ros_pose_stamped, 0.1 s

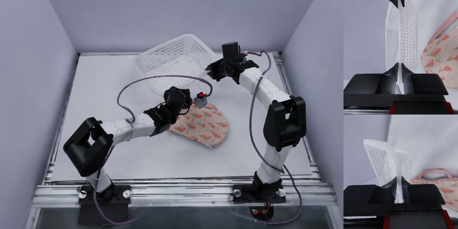R 495 -127 180, 69 17 -71, -61 -39 -69, 14. L 384 26 189, 89 -30 -34, -42 -26 -87, 11. Camera -167 42 954, 49 0 -87, -1 -100 0
right_pose: {position: {x: 0.4950, y: -0.1273, z: 0.1799}, orientation: {x: -0.790, y: 0.478, z: -0.270, w: 0.273}}
right_gripper: {position: 0.0136}
left_pose: {position: {x: 0.3839, y: 0.0262, z: 0.1893}, orientation: {x: -0.597, y: 0.559, z: -0.523, w: 0.240}}
left_gripper: {position: 0.0111}

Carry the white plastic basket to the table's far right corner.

right_pose: {position: {x: 0.4940, y: -0.1820, z: 0.1798}, orientation: {x: -0.768, y: 0.516, z: -0.280, w: 0.256}}
right_gripper: {position: 0.0000}
left_pose: {position: {x: 0.4008, y: -0.0186, z: 0.1902}, orientation: {x: -0.560, y: 0.592, z: -0.540, w: 0.210}}
left_gripper: {position: 0.0000}
